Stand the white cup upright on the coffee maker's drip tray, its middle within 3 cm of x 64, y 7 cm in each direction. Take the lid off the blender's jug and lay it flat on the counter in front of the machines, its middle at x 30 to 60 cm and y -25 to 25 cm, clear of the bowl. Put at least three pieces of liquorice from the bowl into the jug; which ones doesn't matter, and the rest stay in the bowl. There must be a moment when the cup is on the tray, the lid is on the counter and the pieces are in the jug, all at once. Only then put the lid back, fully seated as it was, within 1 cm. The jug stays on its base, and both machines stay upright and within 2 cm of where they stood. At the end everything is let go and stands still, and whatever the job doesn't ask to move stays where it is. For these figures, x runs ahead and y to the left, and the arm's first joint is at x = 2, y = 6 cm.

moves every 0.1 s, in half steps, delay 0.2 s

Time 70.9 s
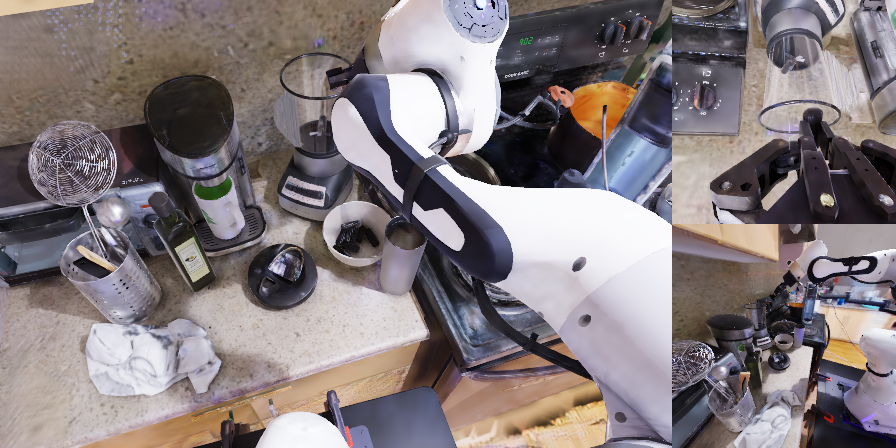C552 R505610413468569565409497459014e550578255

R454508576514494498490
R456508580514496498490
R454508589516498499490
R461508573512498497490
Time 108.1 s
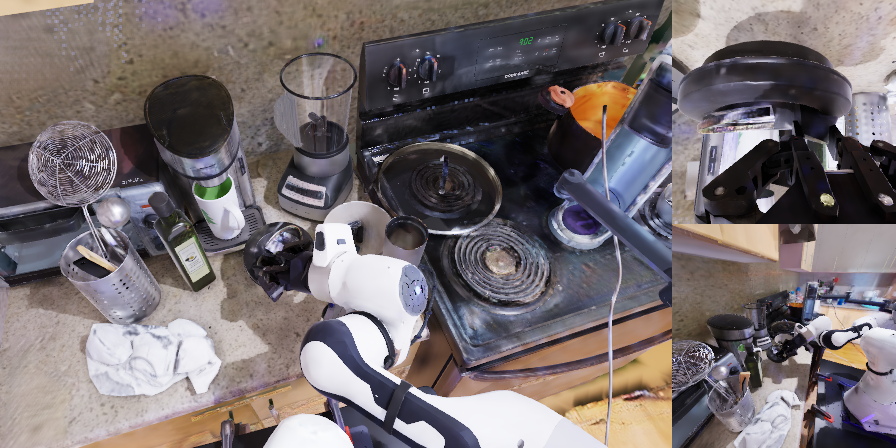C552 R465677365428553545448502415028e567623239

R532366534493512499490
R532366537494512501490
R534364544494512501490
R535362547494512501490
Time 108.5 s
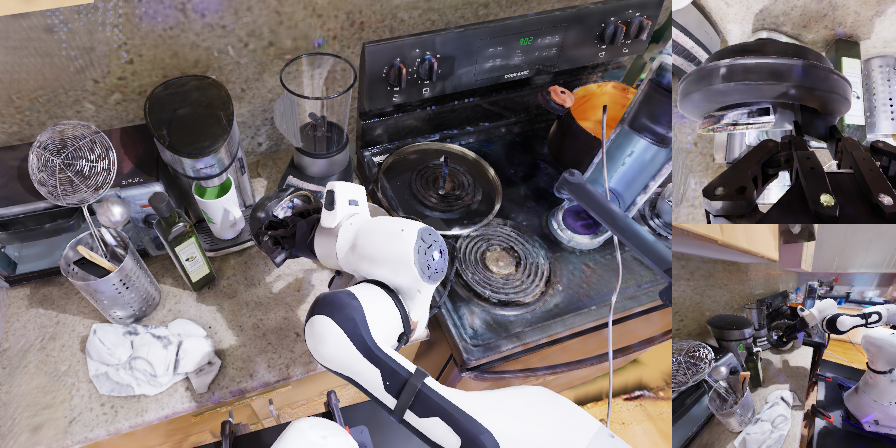C552 R471654369432553550441502419028e565617233

R533358548493512502490
R530358549493512502490
R529356550493512502490
R523356556494510501490
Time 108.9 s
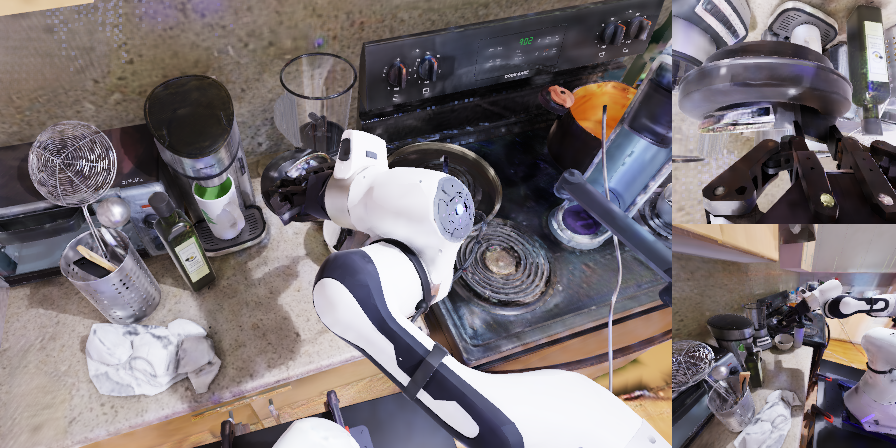C552 R478634376437554556434502425028e564612232

R518356562494510501490
R509376590494510501490
R499396616493512499490
R483440626493510499490
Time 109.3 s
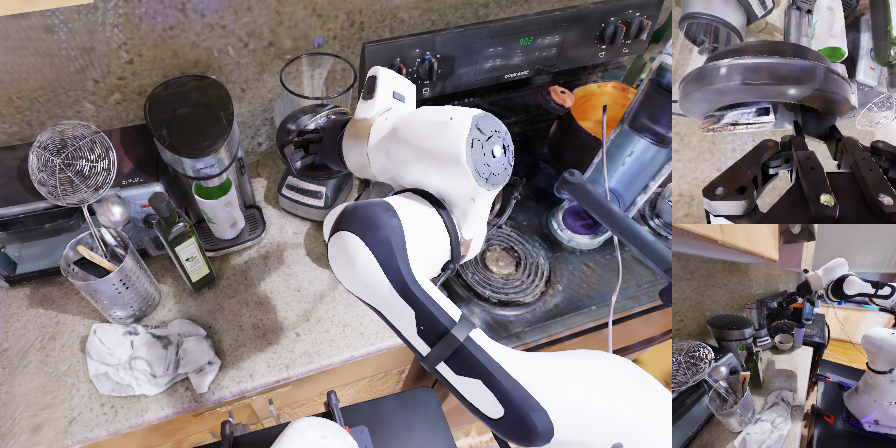C552 R486612382442552562427502431028e563607235

R471474629492508497490
R464496629494508498490
R466502603497506498490
R470506601500506497490
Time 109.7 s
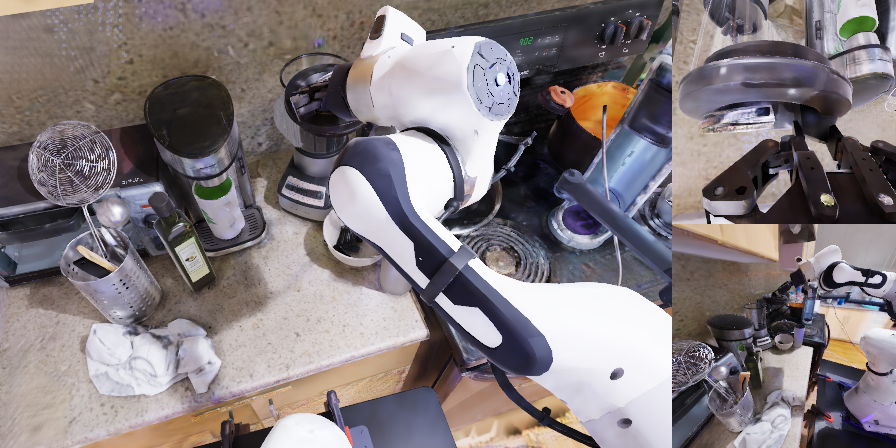C552 R488604396446553565423500436028e562598246

R473506603500508497490
R474510612500510497490
R474506596501508496490
R469506600502506494490
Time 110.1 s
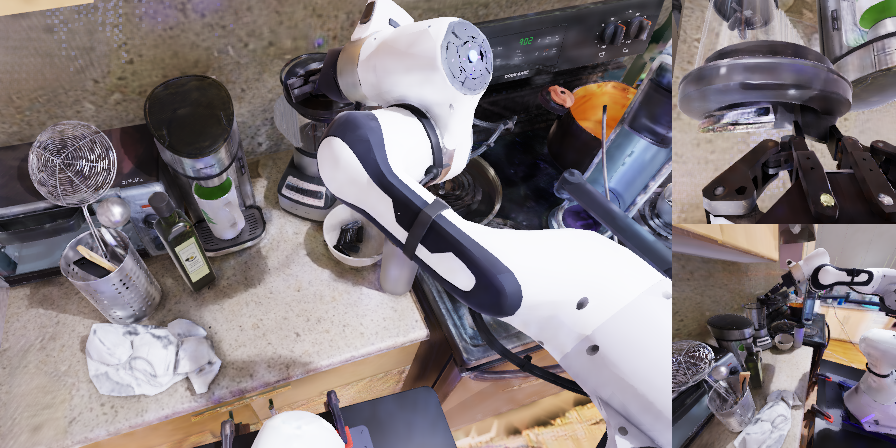C552 R487606408448554566420498439028e560592257

R469502600502506494490
R471502599504506495490
R472498592504506495490
R473494575504506495490
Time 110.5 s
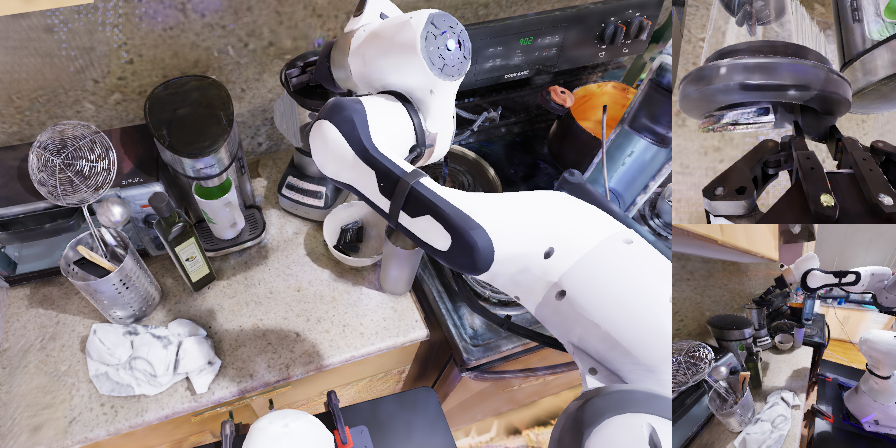C552 R486610419450555567418497442028e557589266

R473492565505504494490
R474490556505504494490
R474488550505502494490
R473488548504502495490
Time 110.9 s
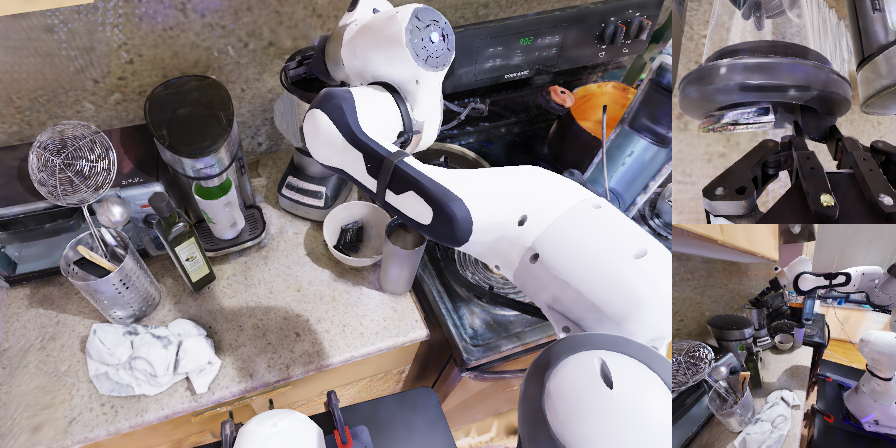C552 R485613427452555568417497444028e554588274

R473490545504500495490
R473490542504500495490
R473492542504500495490
R472494539504500495490
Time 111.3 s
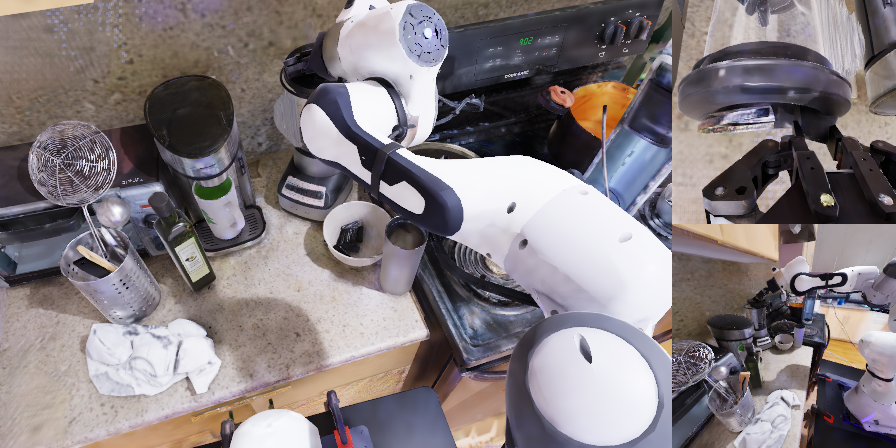C552 R484613431452555569417497445028e553588277

R476492534504500495490
R478490528504500495490
R479490524504500495490
R480490523504500495490
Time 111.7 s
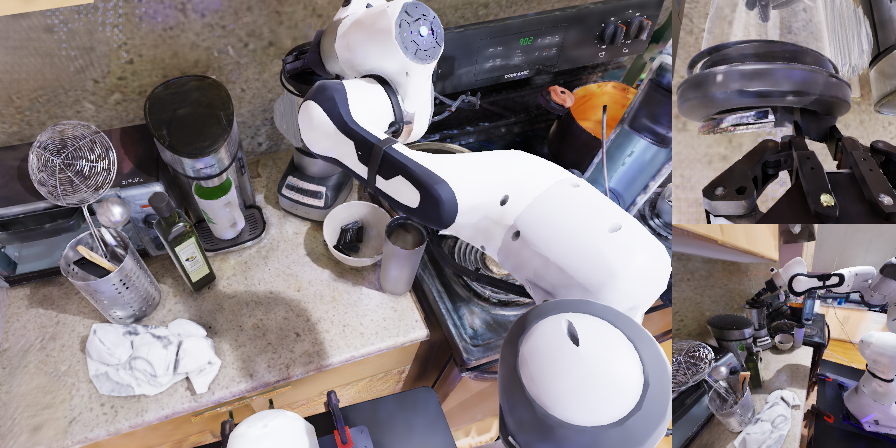C552 R483614433452555569417497445028e552588280

R480490523504500495490
R480490520
R485488513
R492488507
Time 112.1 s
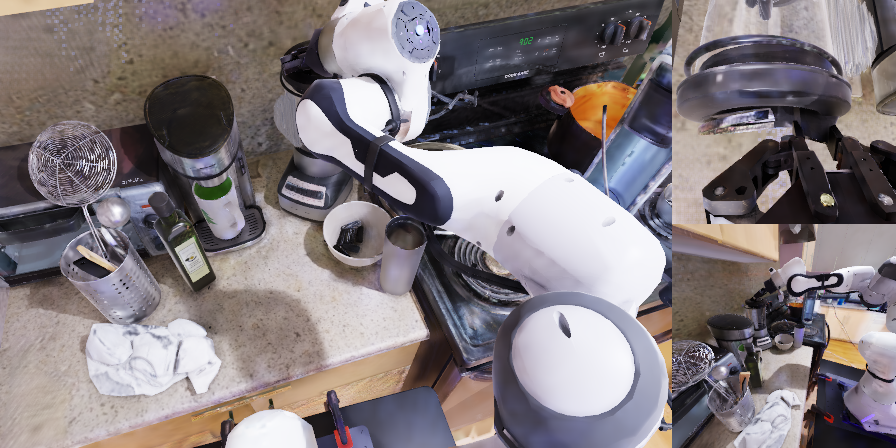C552 R482614434453555569417498445028e551587281

R500492503
R506496499
R504500498
R501502496
